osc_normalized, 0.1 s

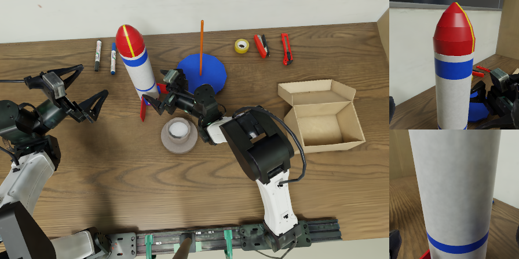R 458 73 146, 55 83 0, 83 -55 0, 94. L 395 210 288, 66 -75 2, -75 -66 0, 93. Camera 54 -25 835, 34 -2 -94, -7 -100 0

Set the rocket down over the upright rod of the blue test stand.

[0.014, 0.020, -0.002, 0.000, 0.000, 0.000, -0.90, 0.000, 0.000, 0.000, 0.000, 0.000, 0.000, -0.94]
